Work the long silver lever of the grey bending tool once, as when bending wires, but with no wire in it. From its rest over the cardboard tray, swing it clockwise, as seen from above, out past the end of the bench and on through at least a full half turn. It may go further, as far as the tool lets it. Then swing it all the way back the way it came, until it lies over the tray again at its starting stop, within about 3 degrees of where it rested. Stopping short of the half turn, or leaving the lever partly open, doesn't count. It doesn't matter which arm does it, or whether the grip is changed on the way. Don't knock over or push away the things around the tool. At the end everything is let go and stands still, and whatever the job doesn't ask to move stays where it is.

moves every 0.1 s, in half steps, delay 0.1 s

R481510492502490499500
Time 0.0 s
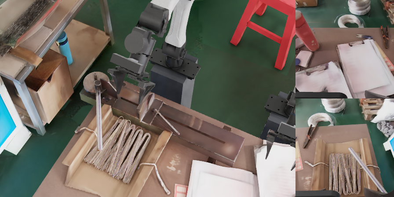C557 R484799444465565433412501548075 L592801388466565432411500545073

R461520483506480499500
R431544466513460498500
R416566453517442499500
R419588445519428498494
R429596443516420497494
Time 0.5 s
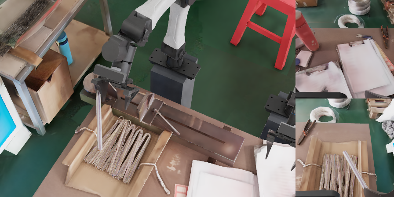C557 R470806439475570434406500535072 L592801388466565432411500545073

R452596450514422498500
R465594454509426500500
R482582462503444501485
R490574469501460502485
R495558480498478501492
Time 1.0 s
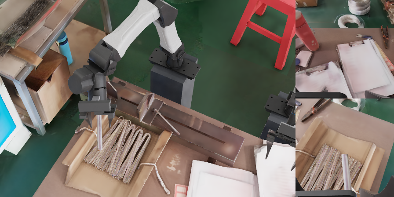C557 R461825431503578437400501496053 L592801388466565432411500545073

R497550484500486500500
R505540496501492497500
R508542503506494493500
R510538506506496493500
R512538506505496491500
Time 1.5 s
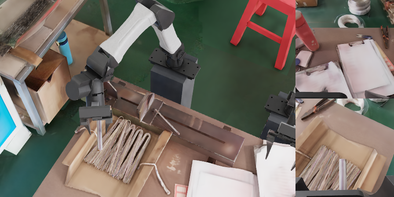C557 R458828428504576435401497490048 L592801388466565432411500545073

R512536507506498490500
R512536507507498492500
R510532506506498493500
R507520506505498496500
R504508503
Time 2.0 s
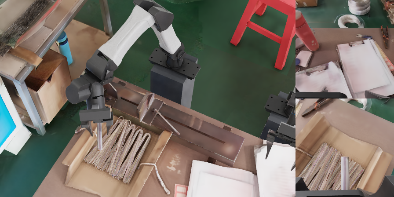C557 R460832428508577437401500489048 L592801388466565432411500545073

hold
hold
hold
R500500500500500500460
R500498500500500500460
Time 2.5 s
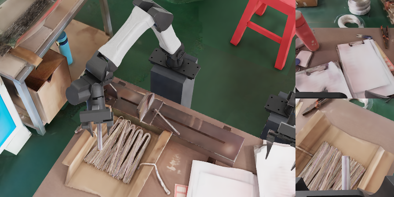C557 R460832428508577437401501488041 L592801388466565432411500545073

R500498500500500500467
R503498501499500498486
R502498499500500500487
R503500501500500500487
R488500499500508500490
R475500499500514500490
R454500497500524500490
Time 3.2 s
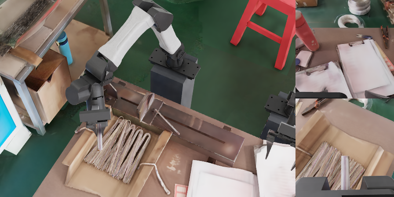C557 R460832428508577437401501489014 L592801388466565432411500545073

R432500497500534500490
R403500501501546502490
R388500506502556504490
R370500519503566505490
R356500533503572505490
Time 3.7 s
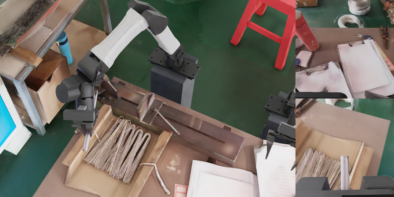C557 R448832428496577436401503510014 L592801388466565432411500545073

R350500549504578505490
R350502562504580505490
R356502579504582505490
R362502592506582504490
R371502607506582504490
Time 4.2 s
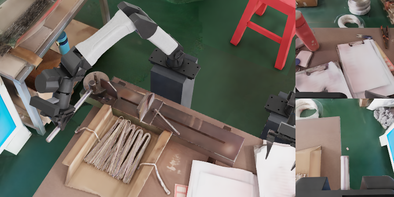C557 R423832436469576443415504552014 L592801388466565432411500545073

R379502619507584506490
R393504630508584503490
R403504641510584502490
R417504652510584502490
R430504657510584502490
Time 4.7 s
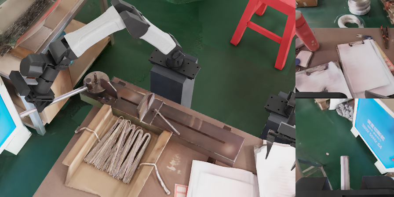C557 R403832455447576464449504586014 L592801388466565432411500545073

R450504661509582500490
R466504662509580500490
R485504664509580500490
R498504665509580500490
R515504663509580500490
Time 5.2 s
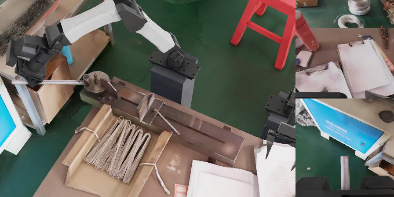C557 R395832483437577495496504600014 L592801388466565432411500545073

R530504661508578498490
R547504655508578498490
R559504649508576498490
R574502642508576498490
R583502633508576498490
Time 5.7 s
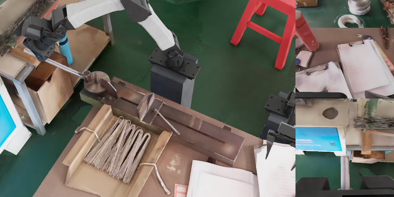C557 R400832511442577526545503589014 L592801388466565432411500545073

R596500623508574498490
R604500612508574498490
R616500600508572498490
R622500589508572498490
R628498574508570498490
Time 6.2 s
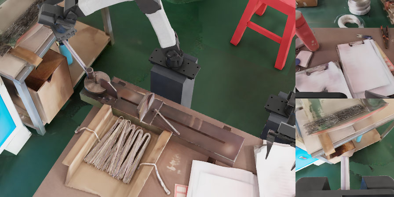C557 R419832533463578551582502556014 L592801388466565432411500545073

R631498562508570498490
R633498548508568498490
R635498538507568501490
R619496523508560503490
R605496512508552503490
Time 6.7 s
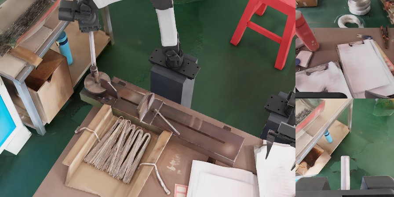C557 R446832544494579562599500510014 L592801388466565432411500545073

R579496507508540503490
R560496505508530503490
R533496504508516503490
R516496506508508503490
R508496507507502501490
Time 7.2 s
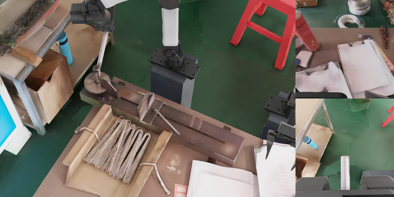C557 R460832544509578562599499486014 L592801388466565432411500545073

R506496508507500501490
R505496506507500501490
R505496506507500501490
R505496506
R503496507
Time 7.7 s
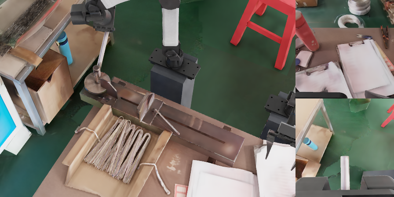C557 R460832544510577563599500485014 L592801388466565432411500545073

R503496507
R503496505
R501496506
R501496506
R501496506
R500496504
R500496504
R500496504
R500496504
R500496504
R500496504
R502496504
R501496502
R501496502
R501496502
R490498502502492499490
R479500503502488499490
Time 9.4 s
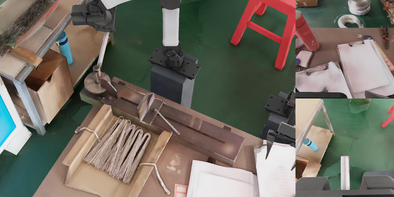C557 R460832544509577563599501485014 L592801388466565432411500545073

R460500504502478499490
R444500504499472498490
R422500499498460496490
R407500495497454495490
R390500483498442492490
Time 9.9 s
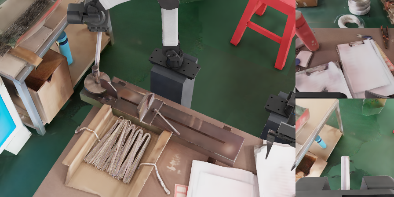C557 R451832544496576565600503502014 L592801388466565432411500545073

R377500474498436492490
R372502459498430492490
R373502447498428492490
R378502434497426493490
R382504423497426493490
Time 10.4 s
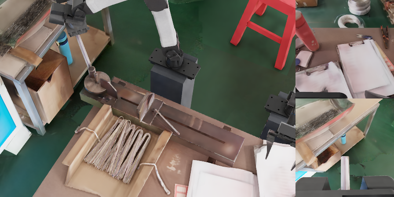C557 R427832538472575560591501542013 L592801388466565432411500545073

R389504411497424493490
R393504400497422495490
R402506387496420495490
R410506375493420494490
R422506364493418494490
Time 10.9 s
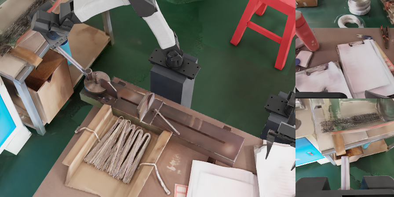C557 R407832523450574544564498577014 L592801388466565432411500545073

R431506354491416495490
R444508345490414494490
R456508337490414494490
R472508329490412494490
R488508324488410494490
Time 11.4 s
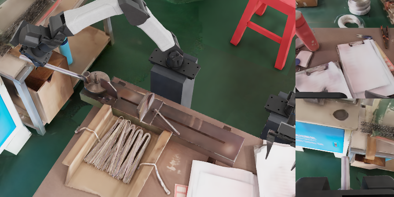C557 R396832500437575520525495597014 L592801388466565432411500545073

R505508323488410493490
R520508322489408490490
R539508325489408490490
R553508327489408490490
R571506336489410490490
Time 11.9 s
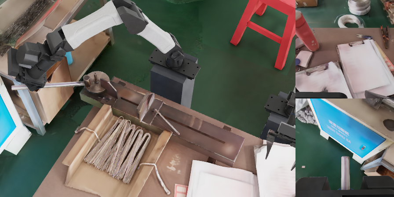C557 R396832472435575490477494597014 L592801388466565432411500545073

R582506346488412488490
R597506359490412487490
R607506370489414485490
R622506383488416484490
R629506395485418483490
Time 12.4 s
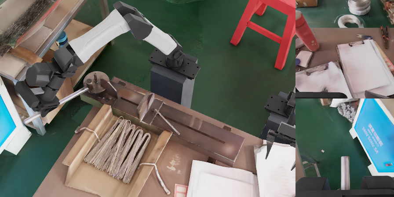C557 R410832446448577463433490573014 L592801388466565432411500545073

R639506410485418483490
R645506423487418482490
R648504439489420481490
R648504452489422481490
R639502467490428483490
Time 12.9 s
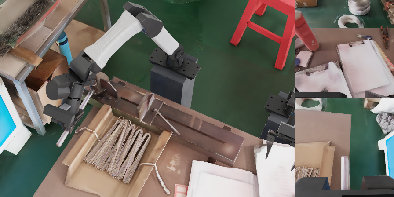C557 R435832430475579443405493531014 L592801388466565432411500545073

R628502481490434485490
R607502492490446485490
R591500497491454486490
R569500501491466486490
R554500501492474488490
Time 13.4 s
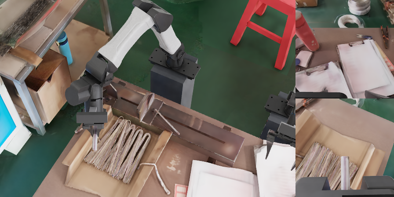C557 R457832428501579439400496493014 L592801388466565432411500545073

R534500502492484488490
R525500501494490487490
R524500500494492487490
R523498498494492487490
R523500498494492487490
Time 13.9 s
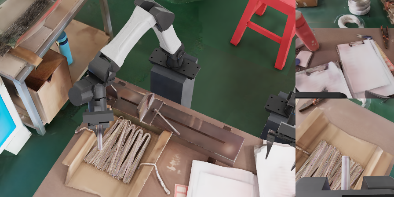C557 R459832428504579439401495487014 L592801388466565432411500545073

R523500498493494486490
R523498498493494486490
R523500498493494486490
R523498498493494486490
R523498498493494486490
R523498498493494486490
R523498498493494486490
R523498498493494486490
R516498497493496486539
R512498497493500486539
R505494496491504486533
R500486487486510484511
R504464498485508483500
R508444512485506483500
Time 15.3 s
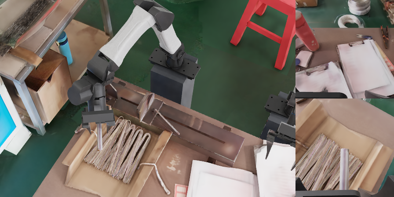C557 R458834432503582443401494487052 L592801388466565432411500545073

R509420524483506484500
R503396521479504488500
R503398505473502490500
R502412490472500491500
R511440477473500486500
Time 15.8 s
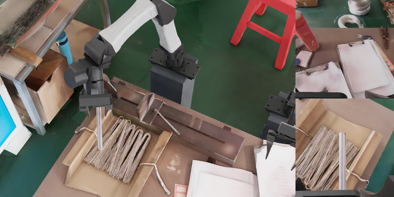C557 R457824443502584446401496489052 L592801388466565432411500545073

R516460468476500482500
R519468465476502482500
R518468463476502482500
R517468465476502482500
R517468465476502482500
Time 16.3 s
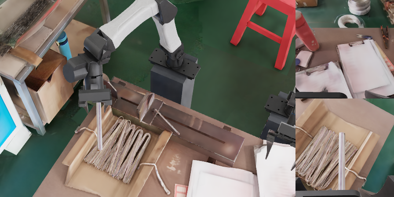C557 R456822444502583445401495488052 L592801388466565432411500545073

R516472468479502483500
R516480473484502485500
R517488479487502486500
R513494485490500489500
R512498492497500493500
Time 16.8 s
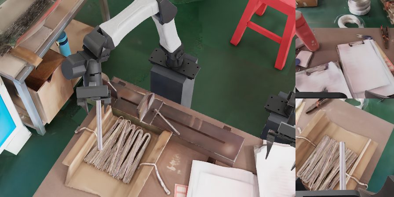C557 R457818441505578438401499490052 L592801388466565432411500545073

R505502497
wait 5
R500504500
hold
R500504500
R499506503
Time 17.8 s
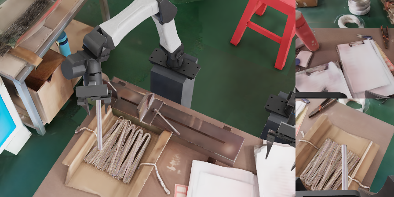C557 R458817440507577437400501490052 L592801388466565432411500545073

R499506503
R499504503
R499504503
R498504501
hold
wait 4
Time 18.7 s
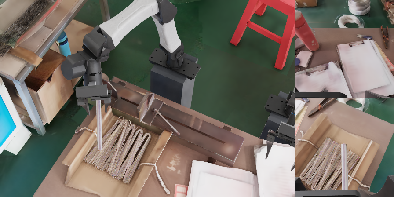C557 R458818440507578437400501490052 L592801388466565432411500545073

hold
hold
hold
hold
hold
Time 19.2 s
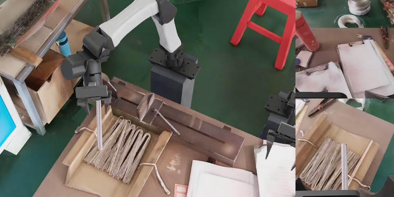C557 R458818440507578437400501491052 L592801388466565432411500545073

done
